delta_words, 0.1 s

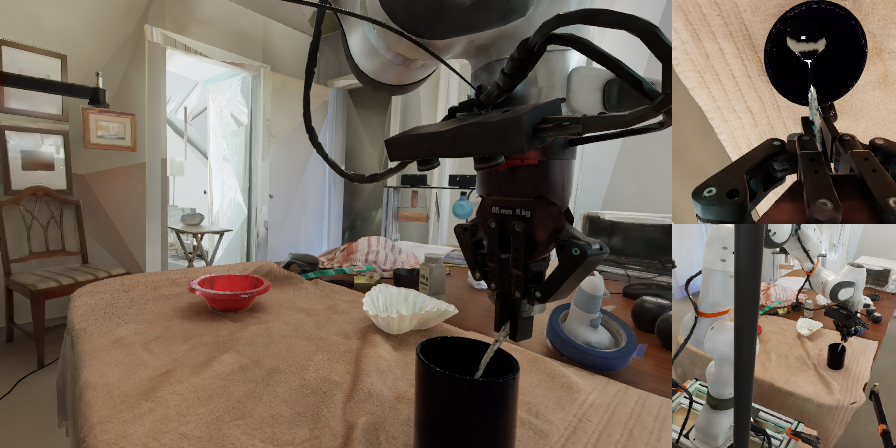R 165 112 308, 6 100 4, -42 -1 91, 13. Camera 239, 0 9 100, 100 -4 0

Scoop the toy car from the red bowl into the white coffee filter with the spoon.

R right 6 up 66 away 4 tipaway 1 tipright 1 close 13
